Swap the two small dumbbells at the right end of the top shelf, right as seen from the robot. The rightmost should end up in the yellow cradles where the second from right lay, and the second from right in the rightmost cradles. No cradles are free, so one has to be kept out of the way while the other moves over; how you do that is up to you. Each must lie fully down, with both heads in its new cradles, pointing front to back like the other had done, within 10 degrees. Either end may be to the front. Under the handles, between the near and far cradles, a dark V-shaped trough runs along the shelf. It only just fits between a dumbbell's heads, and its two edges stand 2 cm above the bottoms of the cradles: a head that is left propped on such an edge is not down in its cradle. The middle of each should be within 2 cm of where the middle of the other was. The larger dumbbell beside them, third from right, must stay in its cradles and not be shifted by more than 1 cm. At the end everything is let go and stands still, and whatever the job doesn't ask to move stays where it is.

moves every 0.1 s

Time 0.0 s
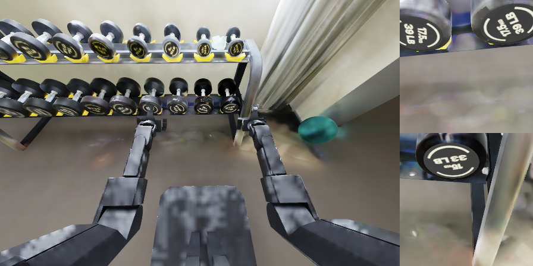C559 R573632357507554584599486500099e581608240 L439632355490555583599516502099e434608238

R490479505496496504500 L504480497497499494500 B500500499
R479460510491493509500 L511461493495499487500
R476434521495492510500 L512436497500498485500
R477425526497491510500 L515431498500497484500
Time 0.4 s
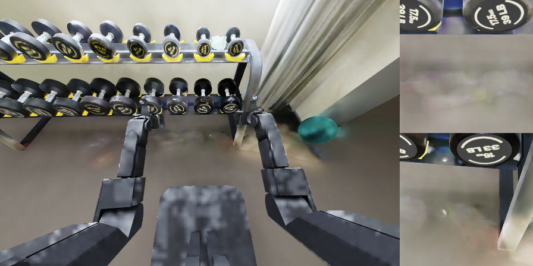C559 R563621358491567573599500512099e581606248 L441622351497566575600500505099e435608239

R479433521495492510500 L517432499500497484500
R481439519494493510500 L515433498500498484500
R478438519494492510500 L513435497500498485500
R477439519494492511500 L511436496499497485500
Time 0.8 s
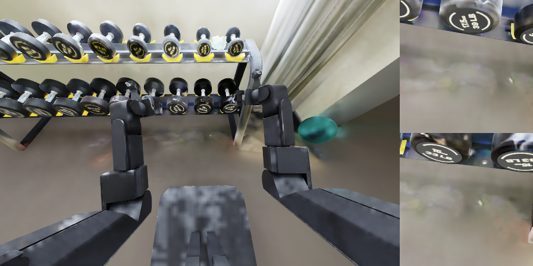C559 R555599364474575561596515522099e581600266 L445601348508571570597478511099e438607248

R473439519494492512500 L514436496499497484500
R473442518492492512500e508467551 L514436497500497485500
R474444518492492511500e542448551 L514437496500498485500e400450542
R479450517491491506500 L507441492498500492500e372423546
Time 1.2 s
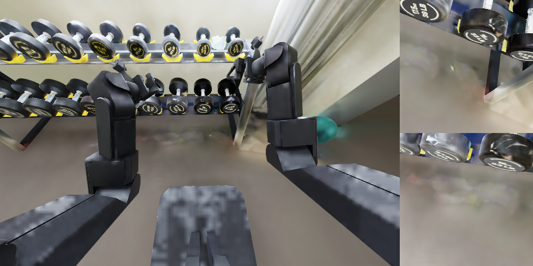C559 R542575369452574548588537531099e586586285 L452579347526571566585451520099e426597262

R487452517491492504500 L498441490497499496500
R478450517490491508500e525433542 L512438492499501491500
R485472511494494502500e514457526 L519464494500504493500
R504493508499501497500 L506487497502503502500e491483508
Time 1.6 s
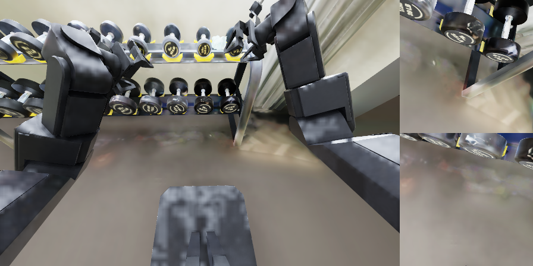C559 R535557374442573536581546537099e596565299 L454560345531569565579443522099e401573276

R505507502 L501503496e495496498
R503510500 L502502496
R503508500 L502500497
R503507500 L502500497
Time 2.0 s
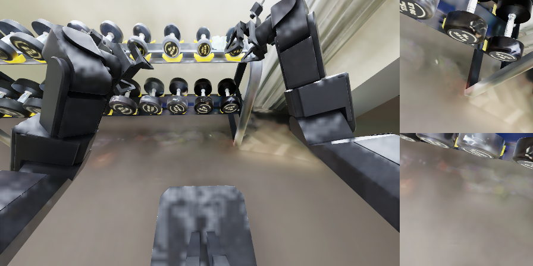C559 R535558374442573536581547536099e596565299 L454561345531570565580444522099e400572276

R502505500 L502501498
R502503500
hold
hold
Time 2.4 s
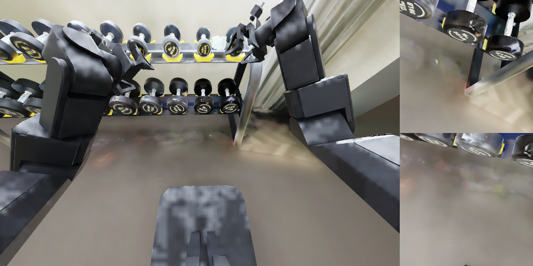C559 R536559374442574535581547535099e596565299 L454561345531570565580444522099e400572276

B505502498
B509503496
B514504495
B518506495
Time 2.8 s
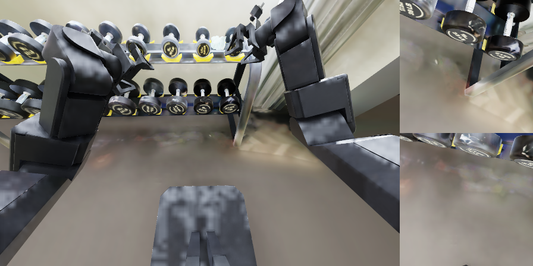C559 R536559374442574535581547535099e596566299 L454561344531570565580444522099e400572276

B520507494
B520507494
B520507494
B520507494
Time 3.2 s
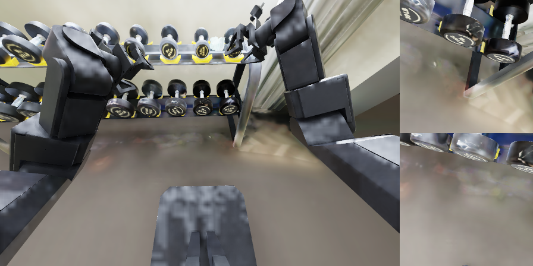C559 R536559374442574535581547535099e596566299 L454561344531570565580444522099e400572276

B520507495
B520507494
B520508494
B520508494
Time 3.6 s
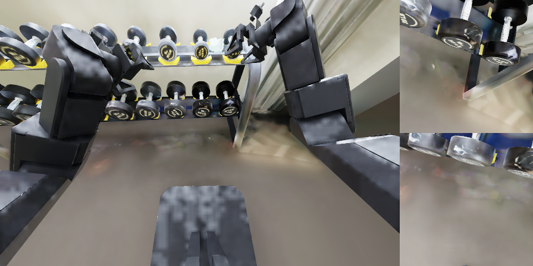C559 R536559374442574535581547535099e596566299 L454561344531570565580444522099e400572276

B520508494
B520507494
B519507494
B519507494
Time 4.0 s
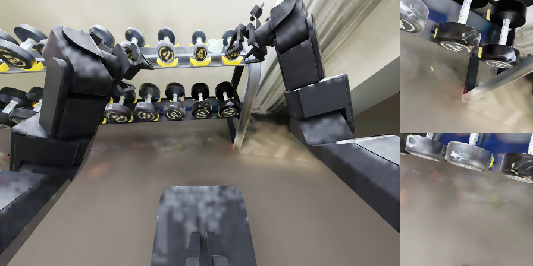C559 R536559374442574535581547535099e596566299 L454561344531570565580444522099e400572276

B519507494
B520507494
B520507495
B520507494
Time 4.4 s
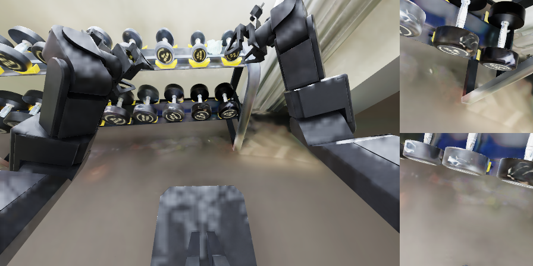C559 R536559374442574535581547535099e596566299 L454561344531570565580444522099e400572276

B520508494
B520508494
B520508494
B520507494
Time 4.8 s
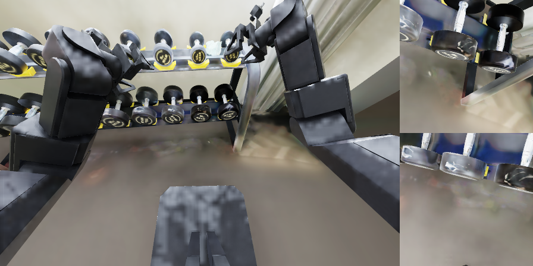C559 R536559374442574535581547535099e596566299 L454561344531570565580444522099e400572276

B519507495
B519507494
B519507494
B519507494
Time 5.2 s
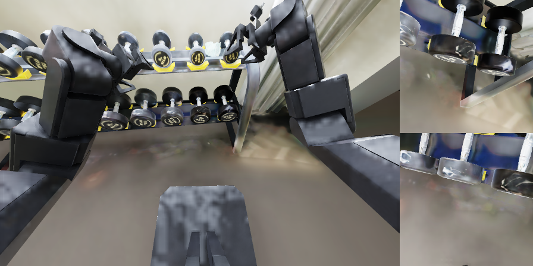C559 R536559374442574535581547535099e596566299 L454561344531570565580444522099e400572276

B520507494
B520508494
B520508494
B520508494
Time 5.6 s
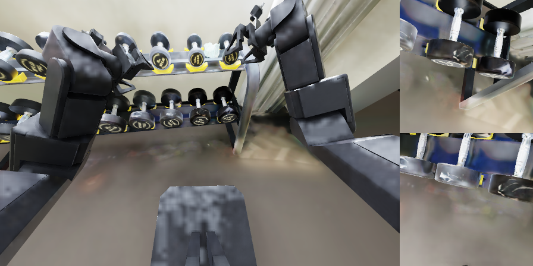C559 R536559374442574535581547535099e596566299 L454561344531570565580444522099e400572276

B520507494
B520507495
B520507495
B520507494
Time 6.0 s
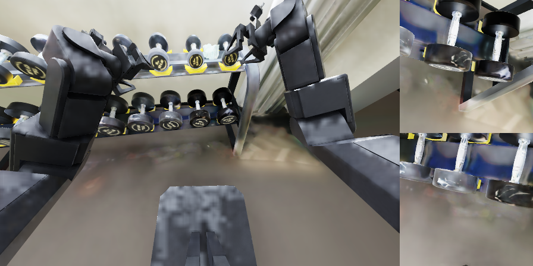C559 R536559374442574535581547535099e596566299 L454561344531570565580444522099e400572276

B519508494
B519508494
B519508494
B519507494
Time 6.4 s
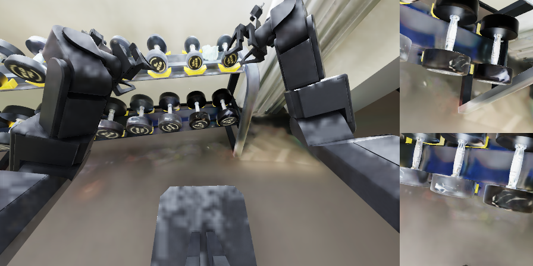C559 R536559374442574535581547535099e596566299 L454561344531570565580444522099e400572276

B520507494
B520507494
B520507494
B520507494
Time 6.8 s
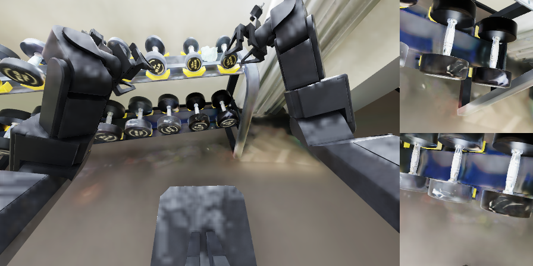C559 R536559374442574535581547535099e596566299 L454561344531570565580444522099e400572276

B520508495
B519508494
B519508494
B519507494
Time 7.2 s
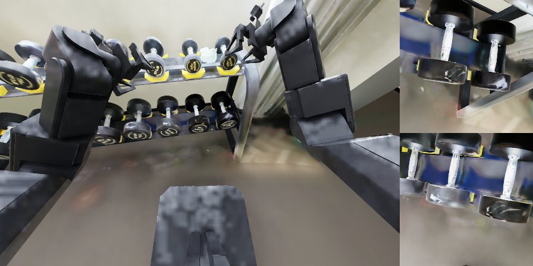C559 R536559374442574535581547535099e596566299 L454561344531570565580444522099e400572276

B519507494
B520507494
B520507494
B520508494
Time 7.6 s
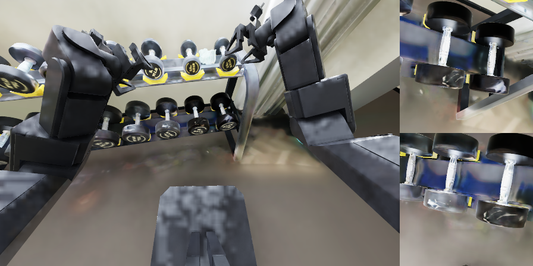C559 R536559374442574535581547535099e596566299 L454561344531570565580444522099e400572276

B520508494
B520508495
B519507495
B519507494
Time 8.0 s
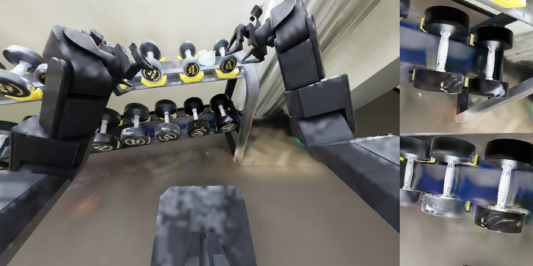C559 R536559374442574535581547535099e596566299 L454561344531570565580444522099e400572276

B519507494
B519507494
B520508494
B520508494
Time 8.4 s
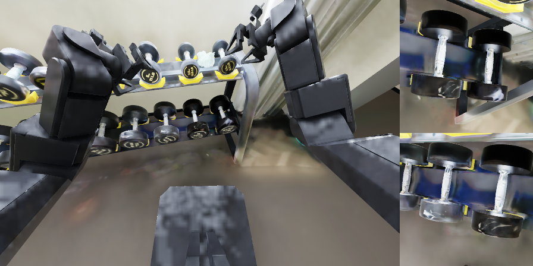C559 R536559374442574535581547535099e596566299 L454561344531570565580444522099e400572276

B520508494
B520507494
B520507494
B519507494
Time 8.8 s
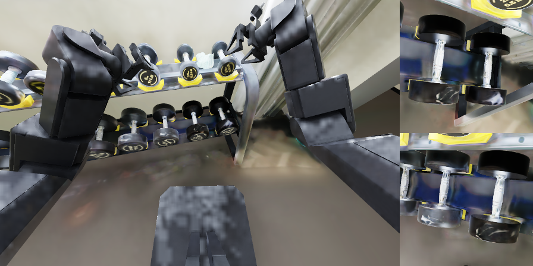C559 R536559374442574535581547535099e596566299 L454561344531570565580444522099e400572276

B519507494
B519508494
B519508494
B519508495
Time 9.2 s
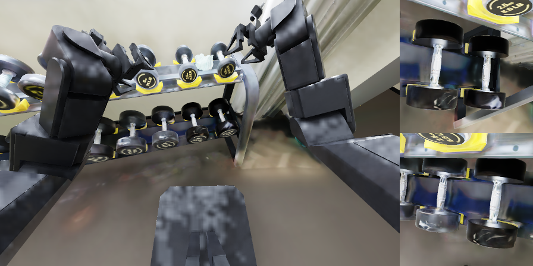C559 R536559374442574535581547535099e596566299 L454561344531570565580444522099e400572276

B520508495
B520507494
B520507494
B520507494
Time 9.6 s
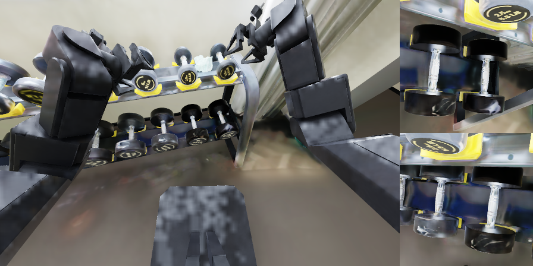C559 R536559374442574535581547535099e596566299 L454561344531570565580444522099e400572276

B519507494
B519508494
B519508494
B519508494
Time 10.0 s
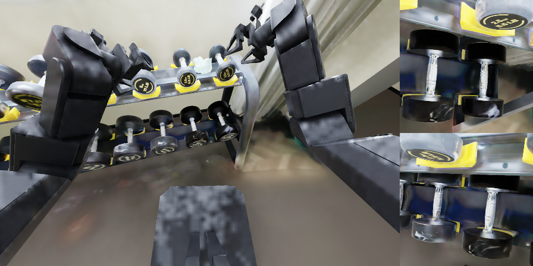C559 R536559374442574535581547535099e596566299 L454561344531570565580444522099e400572276

B520508494
B520507495
B520507494
B519507494
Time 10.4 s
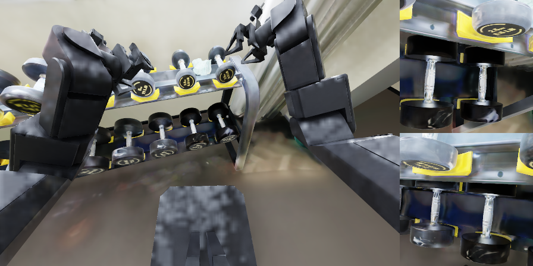C559 R536559374442574535581547535099e596566299 L454561344531570565580444522099e400572276

B519507494
B519508494
B519508494
B519508494
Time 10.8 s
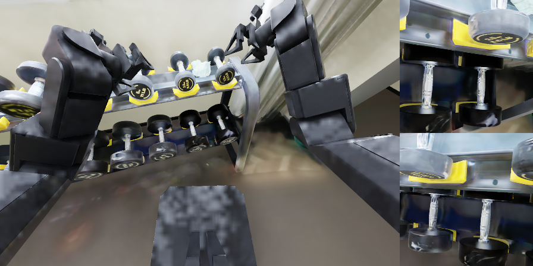C559 R536559374442574535581547535099e596566299 L454561344531570565580444522099e400572276

B520508494
B520507494
B520507495
B520507495
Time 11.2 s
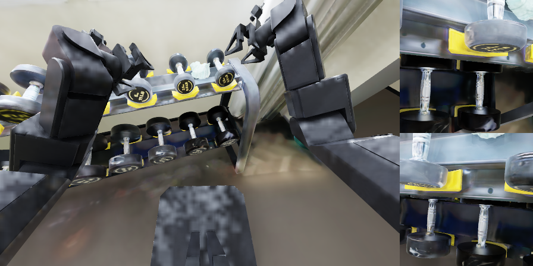C559 R536559374442574535581547535099e596566299 L454561344531570565580444522099e400572276

B519507494
B519508494
B519508494
B519508494
